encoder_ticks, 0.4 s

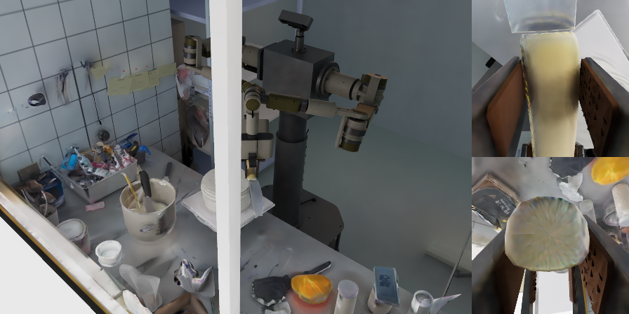R joints 5 96 -83 -119 -61 54, 529 173 401, 50 48 -72, -69 72 0, 29. L joints -14 72 -66 -104 100 -93, 575 219 399, -4 -3 -100, 69 -72 -1, 33. Camera 1584 1051 1366, -61 -55 -56, -67 74 0
2110,3137,1105,698,1354,2664,29,1887,2870,1300,870,3181,986,33

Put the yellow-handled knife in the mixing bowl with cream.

2110,3137,1105,697,1354,2664,0,1887,2871,1301,870,3180,986,52
